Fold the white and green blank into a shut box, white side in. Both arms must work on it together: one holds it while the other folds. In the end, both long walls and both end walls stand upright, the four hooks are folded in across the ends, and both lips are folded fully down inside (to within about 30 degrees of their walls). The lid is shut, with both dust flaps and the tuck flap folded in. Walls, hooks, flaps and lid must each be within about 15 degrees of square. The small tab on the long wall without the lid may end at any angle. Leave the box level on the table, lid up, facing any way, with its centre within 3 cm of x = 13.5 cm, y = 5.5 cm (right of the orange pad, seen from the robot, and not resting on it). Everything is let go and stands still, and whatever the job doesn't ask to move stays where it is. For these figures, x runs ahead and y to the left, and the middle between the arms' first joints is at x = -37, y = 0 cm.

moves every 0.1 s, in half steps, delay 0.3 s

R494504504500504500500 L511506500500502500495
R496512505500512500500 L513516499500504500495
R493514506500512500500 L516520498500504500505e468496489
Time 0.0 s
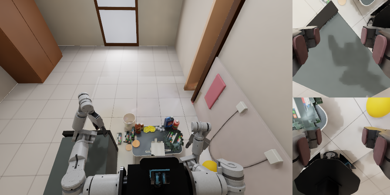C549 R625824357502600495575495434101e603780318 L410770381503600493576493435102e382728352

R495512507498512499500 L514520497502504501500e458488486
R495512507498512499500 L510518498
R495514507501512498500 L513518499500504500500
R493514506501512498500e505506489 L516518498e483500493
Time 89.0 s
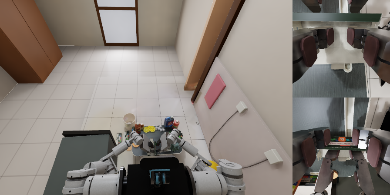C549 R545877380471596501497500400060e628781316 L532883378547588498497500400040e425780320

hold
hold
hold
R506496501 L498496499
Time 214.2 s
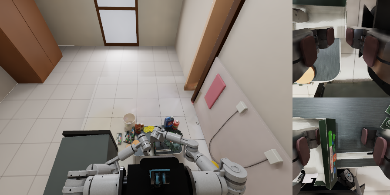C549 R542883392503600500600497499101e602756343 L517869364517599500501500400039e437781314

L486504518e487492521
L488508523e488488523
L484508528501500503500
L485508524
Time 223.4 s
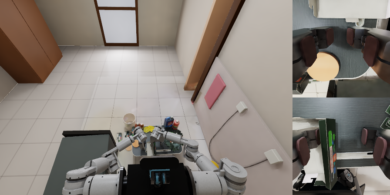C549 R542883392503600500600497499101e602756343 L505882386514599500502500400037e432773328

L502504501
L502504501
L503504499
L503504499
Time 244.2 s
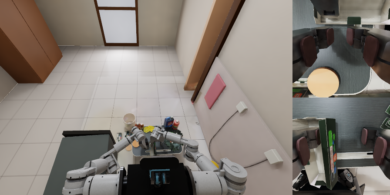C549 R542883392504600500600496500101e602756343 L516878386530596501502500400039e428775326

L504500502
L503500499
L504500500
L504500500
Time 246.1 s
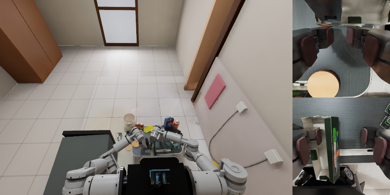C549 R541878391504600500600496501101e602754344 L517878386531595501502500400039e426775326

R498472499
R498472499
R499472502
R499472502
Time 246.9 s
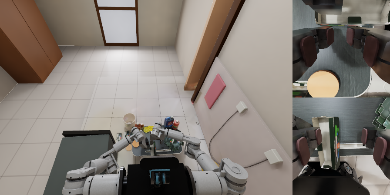C549 R541866391503600501600497501086e607752346 L517878386531595501502500400047e427775326

R517492490 L501502492
R518500488499498502496 L501502492498500504509
R521504487e529524484 L501504492499500506510
R525506487e528526481 L503504493499502506500
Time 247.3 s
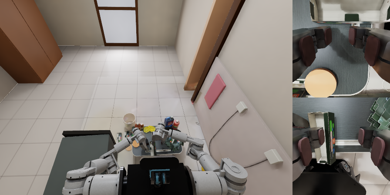C549 R545865388501600500600499502088e614755345 L517879384528596501503501400047e428775326

R522506483 L503504493499502506500
R524506484501500503500 L501502494
R521510487 L503504493500500504500
R520514489 L502508494499500506505
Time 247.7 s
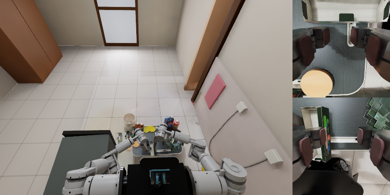C549 R550866385500600500600500503083e619759343 L517880381523597500502499400056e431775326

R517514490 L503508497499500506500
R517512490 L503506499499500506500
R515510491 L503504497e522498494
R512510492 L503504499501500503500e519502491
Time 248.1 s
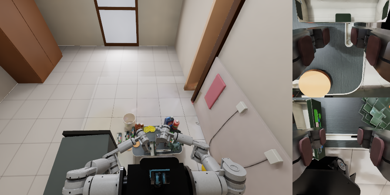C549 R554868383500600500600500503083e625762340 L517882380519598500502499400056e435774326

R507508494
R503508499
R500510500
R500512500
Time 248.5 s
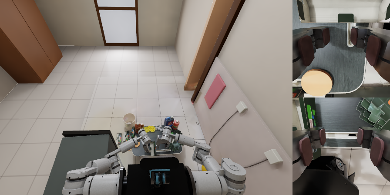C549 R557870381500600500600500503083e627763339 L518882381517599500502500400056e438773326

R498512499
R498510499
R500508500
R500508500
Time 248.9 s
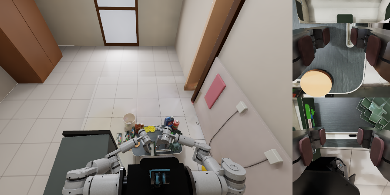C549 R557872381499600500600501502083e627764338 L518882381517599500502500400056e438773326

R500508500
R500506500
R500504500
R498506499
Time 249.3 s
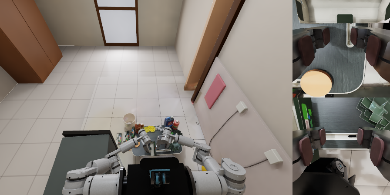C549 R557874381499600500600501502083e627764338 L518882381517599500502500400056e438773326

R500506500
R500504500
R500504500
R500504500
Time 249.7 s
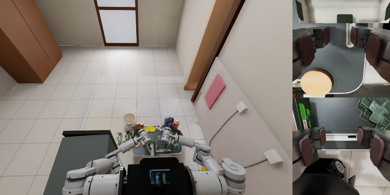C549 R557875381500600500600500502083e627764338 L518882381517599500502500400056e438773326

R500504500e492508492
R500506500e492508492
R497506497
R498504499
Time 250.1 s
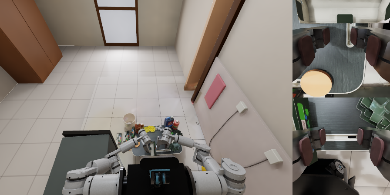C549 R557876382500600500600500502083e627765337 L518882381517599500502500400055e438773326

R500504500
hold
hold
hold
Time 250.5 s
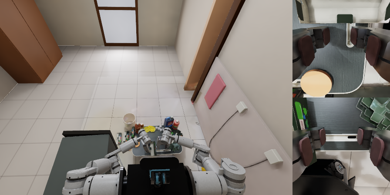C549 R557877381500600500600500502083e627766336 L518882381517599500502500400056e438773326

hold
hold
hold
hold
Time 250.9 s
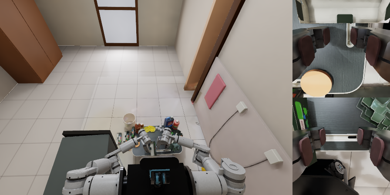C549 R557877381500600500600500502083e627766336 L518882381517599500502500400056e438773326

hold
hold
hold
hold
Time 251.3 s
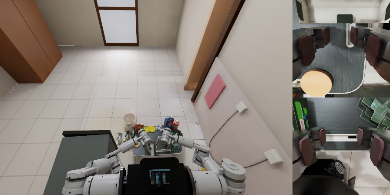C549 R557877381500600500600500502083e627766336 L518882381517599500502500400056e438773326

hold
hold
hold
hold
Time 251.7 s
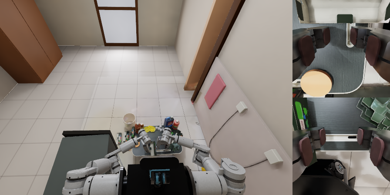C549 R557877381500600500600500502083e627766336 L518882381517599500502500400056e438773326

hold
hold
hold
hold
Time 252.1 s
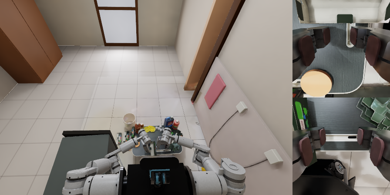C549 R557877381500600500600500502083e627766336 L518882381517599500502500400056e438773326

hold
hold
hold
hold
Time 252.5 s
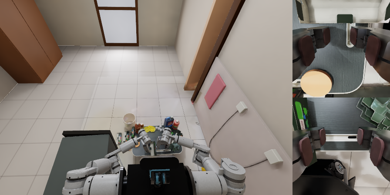C549 R557877381500600500600500502083e627766336 L518882381517599500502500400056e438773326

hold
hold
hold
hold
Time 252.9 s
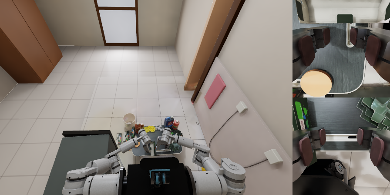C549 R557877381500600500600500502083e627766336 L518882381517599500502500400056e438773326

hold
hold
hold
hold
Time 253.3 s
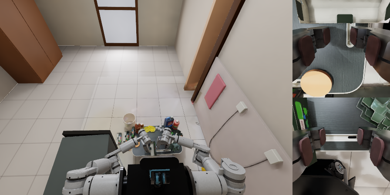C549 R557877381500600500600500502083e627766336 L518882381517599500502500400056e438773326

hold
hold
hold
hold
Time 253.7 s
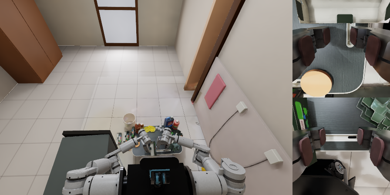C549 R557877381500600500600500502083e627766336 L518882381517599500502500400056e438773326

hold
hold
hold
hold
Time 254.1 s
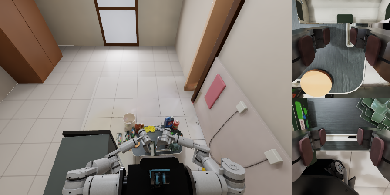C549 R557877381500600500600500502083e627766336 L518882381517599500502500400058e438773326

hold
hold
hold
hold
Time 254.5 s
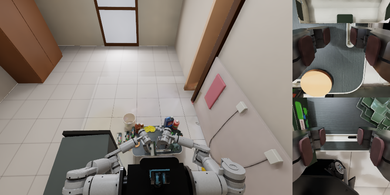C549 R557877381500600500600500502083e627766336 L518882381517599500502500400057e438773326

hold
hold
hold
hold
